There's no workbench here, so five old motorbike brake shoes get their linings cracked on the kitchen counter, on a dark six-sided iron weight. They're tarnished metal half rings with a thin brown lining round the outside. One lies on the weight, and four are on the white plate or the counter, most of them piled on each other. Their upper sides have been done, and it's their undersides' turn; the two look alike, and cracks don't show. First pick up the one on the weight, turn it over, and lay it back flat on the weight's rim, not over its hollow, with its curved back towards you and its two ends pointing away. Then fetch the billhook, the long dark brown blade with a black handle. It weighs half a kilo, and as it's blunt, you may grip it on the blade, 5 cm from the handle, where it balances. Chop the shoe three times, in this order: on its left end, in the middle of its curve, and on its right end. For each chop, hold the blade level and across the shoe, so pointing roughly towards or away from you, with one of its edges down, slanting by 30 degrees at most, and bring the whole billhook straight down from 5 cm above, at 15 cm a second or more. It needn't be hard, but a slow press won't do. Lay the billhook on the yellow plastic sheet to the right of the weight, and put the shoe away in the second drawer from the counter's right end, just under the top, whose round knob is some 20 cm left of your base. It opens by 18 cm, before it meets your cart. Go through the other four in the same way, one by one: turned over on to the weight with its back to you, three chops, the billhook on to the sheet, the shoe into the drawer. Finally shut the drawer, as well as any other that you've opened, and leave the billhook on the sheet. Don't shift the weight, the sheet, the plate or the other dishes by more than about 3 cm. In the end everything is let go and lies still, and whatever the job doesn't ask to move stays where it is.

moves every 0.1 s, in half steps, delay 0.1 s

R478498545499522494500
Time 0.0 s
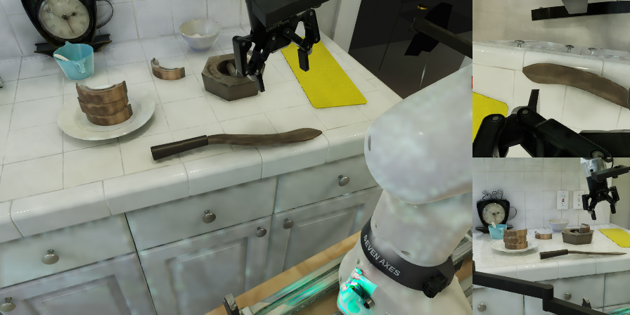C543 R523588392525597497413521456088e574483303

R453496591496544489500
R451506638506558477500
R460520668514562466500
R477542666529558461500
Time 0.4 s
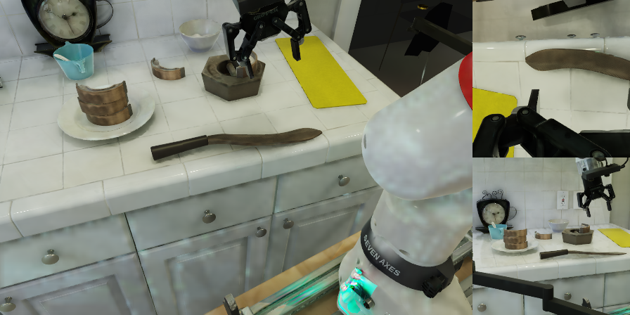C543 R520586403528596497407527474088e567481312

R487552654541552461500
R487550632556546471500
R481544617568540482500
R471530596574536497500
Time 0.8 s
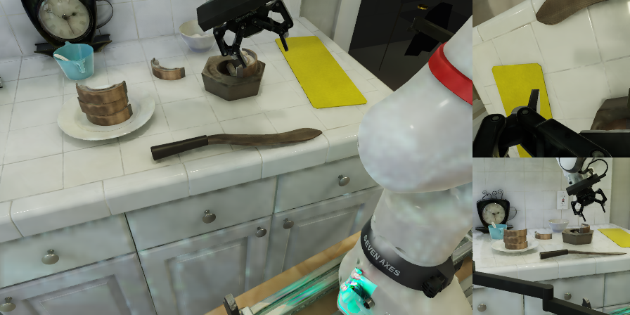C543 R518594425546588508411546506088e555479335

R461518581578532508500
R448506564578530520500
R442500551578530528500
R437496538577528536500
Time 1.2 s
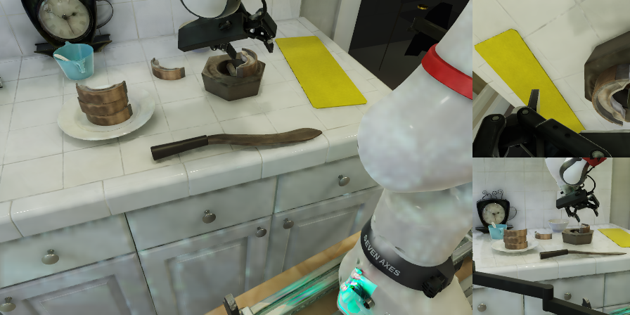C543 R513597436548582531414538534088e552481341

R432492531576526540500
R452494516552518529500
R475498506529510519500
R492500501512504510500
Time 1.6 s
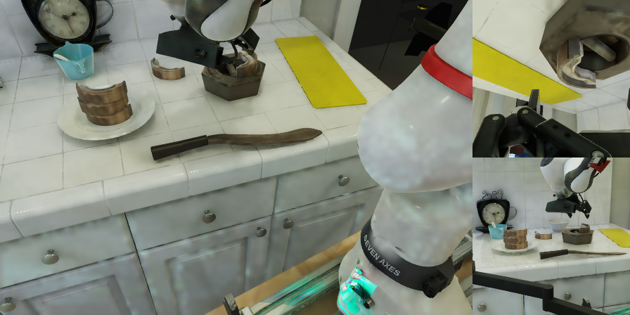C543 R502596442540573555416505554088e551481341

R500500502507502505500
hold
hold
R504502499
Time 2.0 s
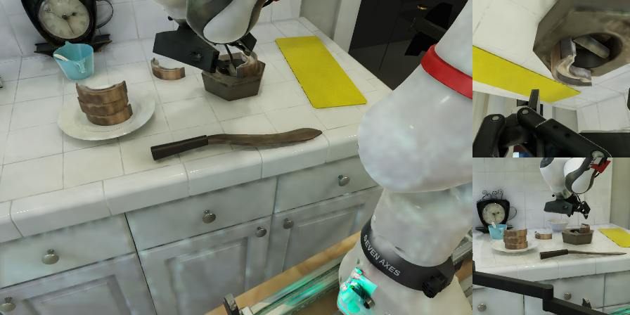C543 R501596443539572557417500555088e551481341

R504500499
R504498499
R504496499
R504496501
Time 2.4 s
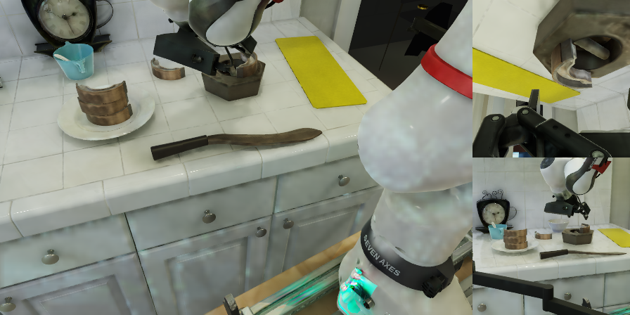C543 R501596442538572558417500555088e551481341

R504496501
R504494501
R502496500
R502496498
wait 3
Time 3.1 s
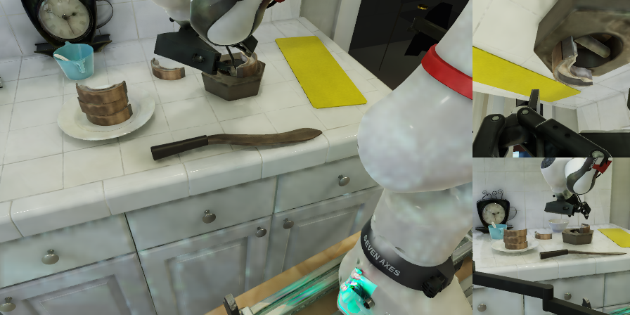C543 R502596442538572558417499555088e551481340

hold
hold
hold
R507510507512500490467
R516518513524500480467
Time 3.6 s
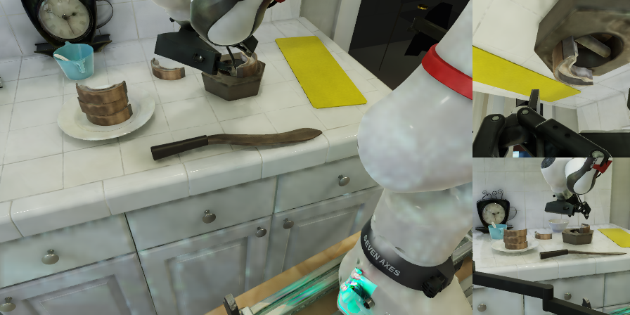C543 R502596443538571559417499555086e551481341

R524530516535502474470
R522540516540504470480
R515544519542506469490
R512546522544506469500
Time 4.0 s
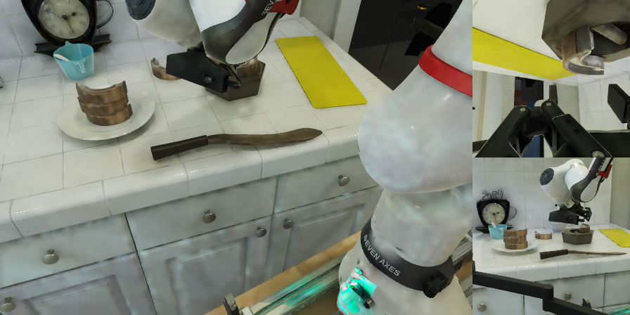C543 R508598445546555570416501555055e548482345

R508550526537504474500
R503554529530504479500
R499556530521504487500
R494556532513504494500
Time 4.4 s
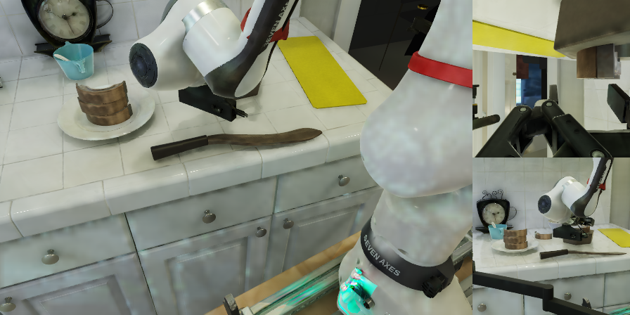C543 R512604447553536577417502556055e542487356

R491540527509502497500
R488522522507502497500
R485508516505502497500
R484502511
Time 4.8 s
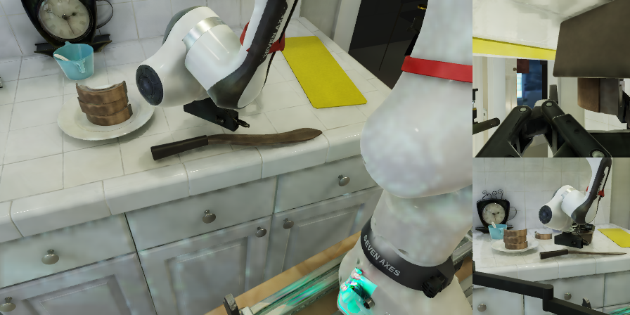C543 R513610449553533578417502556055e539491363

R484502509
R486502508
R489504506
R493506505
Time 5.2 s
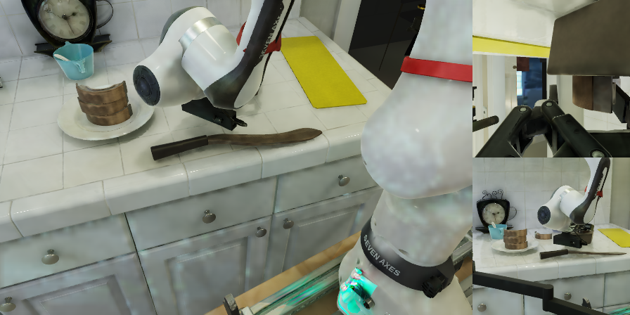C543 R512609450554532578417501556055e538491363

R497506504
hold
hold
hold
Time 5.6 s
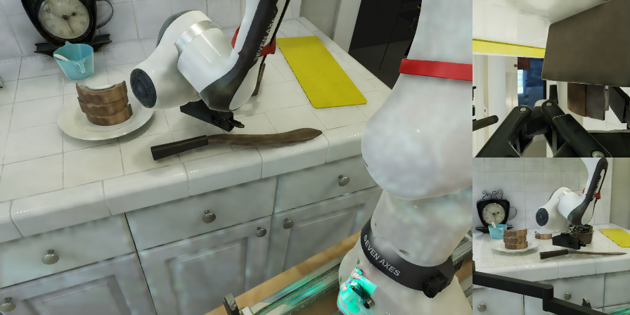C543 R511610450554531578418502557055e537493365

R500496498
R500496498
R500496498
R500496498
R500496498
R500496498
R500496498
R502496498
R502496498
R502496498
R502496498
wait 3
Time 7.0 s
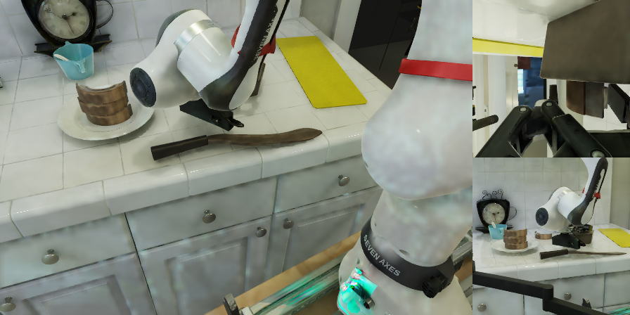C543 R511610451554531578418501557055e537493365

R503502496
R503502496
hold
hold
hold
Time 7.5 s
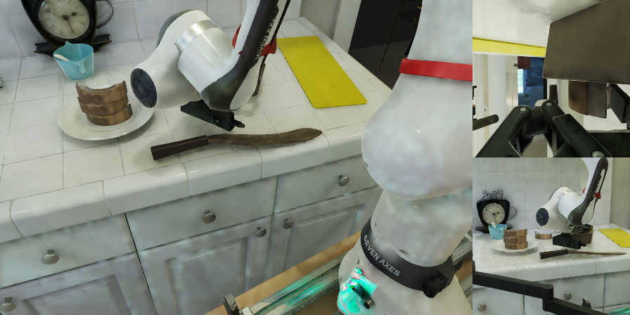C543 R511610450554531578418502557055e537493365

hold
hold
R498502500500500502460
R498502500500500502460
R498502500500500502460
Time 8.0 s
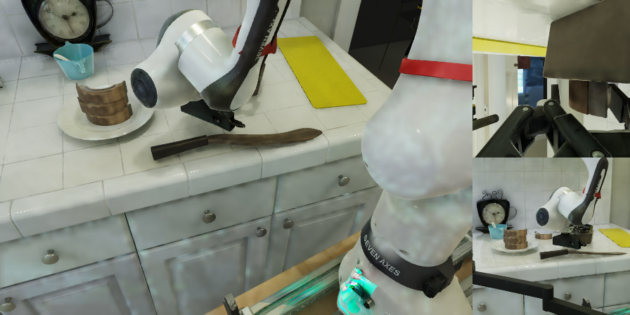C543 R511610450554530578418502557047e537493365

R498502500500500502460
R500502500500500502467
R500502500500500500470
R500502500500500500470
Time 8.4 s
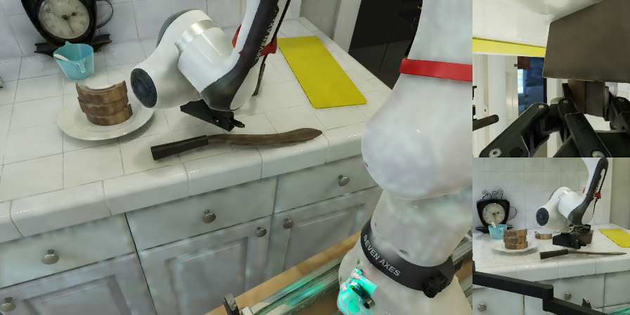C543 R511610450554531578418501557030e537492365

R500502500500500500470
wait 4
R504468501498500500490
R508434501496500497490
R554414503478506486490
R601404504460510473490
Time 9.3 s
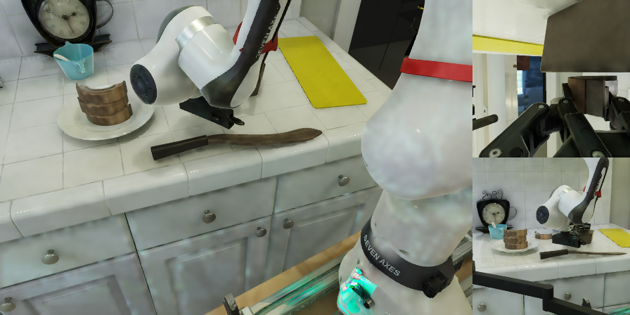C543 R511607451554532578418502557030e539491362

R622420487438516469490
R625440471426520471490
R597464454419524478490
R569482443415524487490
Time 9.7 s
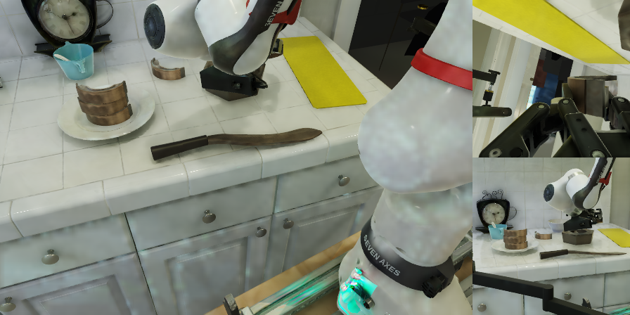C543 R528598449566544561426529560030e547484352

R543494443413526497490
R526500448412528503490
R514498456411530509490
R507500459411532511490
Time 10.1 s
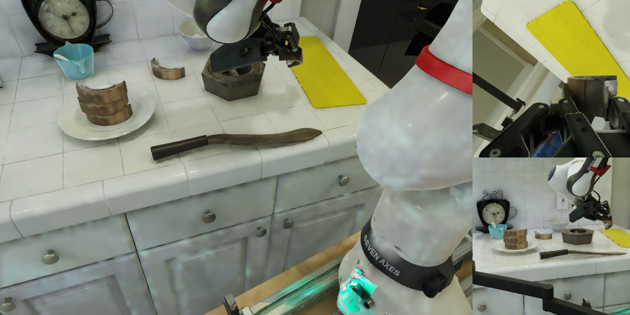C543 R536597438573562528434554552030e550483349

R496504463410534517490
R488512463409536520490
R479516470408536526490
R474516473409538531490
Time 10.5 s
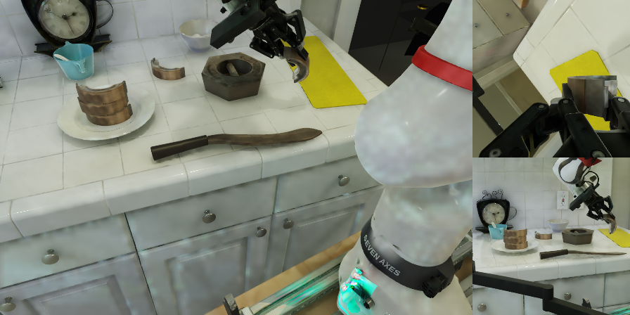C543 R537596430568572488436567539030e550485355

R465512480411538535490
R460510483412538537490
R453506490415538542490
R448504495417540546490
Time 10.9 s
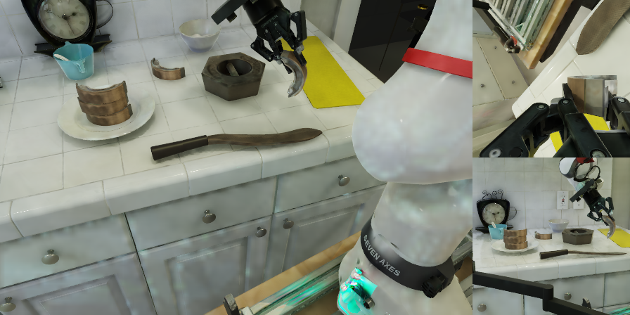C543 R535598424550569447431568524030e551492370

R442502504422540551490
R441498514425542556490
R437496525432544561490
R435492533436546564490
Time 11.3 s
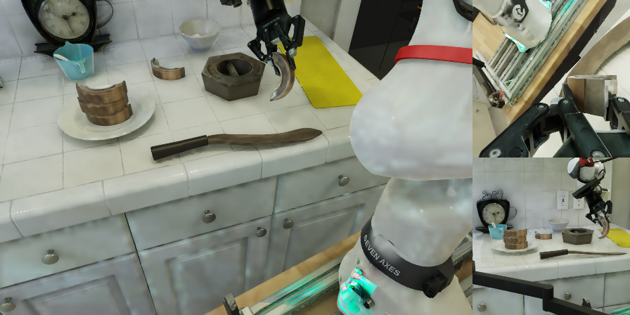C543 R528598422519554418420557519030e554503385

R432490549445546568490
R433488559455548573490
R436486576468548576490
R440484587480548578490
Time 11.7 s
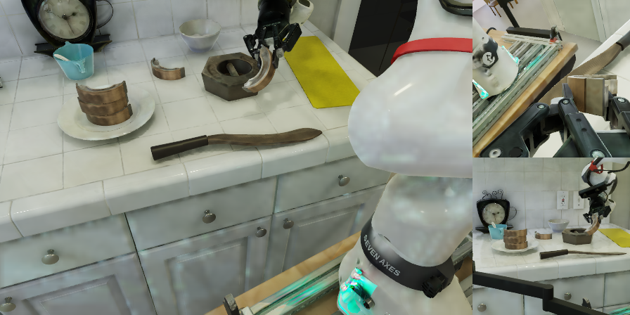C543 R518598427481534408411535531030e561516396

R451492585490542569490
R458506578495536562490
R470526556498524544490
R477538537499514530490
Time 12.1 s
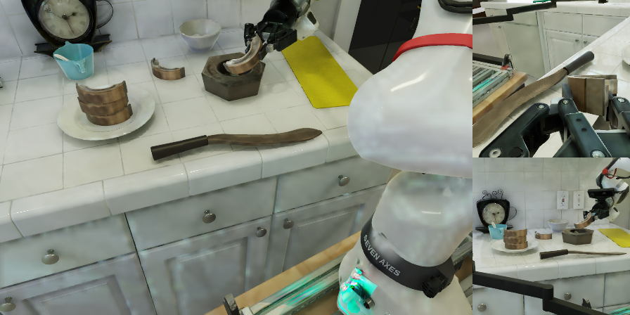C543 R511597438452520414414509550030e569524401

R482546519499506518490
R486546512498502514490
R488532510498500510490
R492518509496500509490
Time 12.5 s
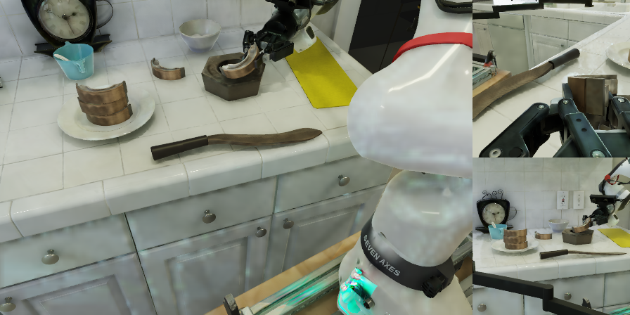C543 R509604441447516417416503554030e571529403

R494508509499498508490
R494504509499498508490
R495502507499498508490
R495502505497498506490
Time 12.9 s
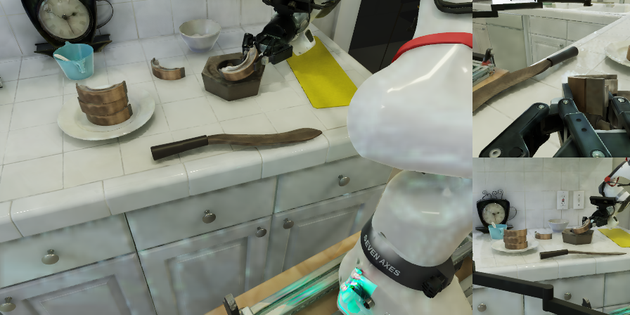C543 R509605441447516417416502554030e571531404

R495502503497498506490
R498500502497498506490
hold
hold
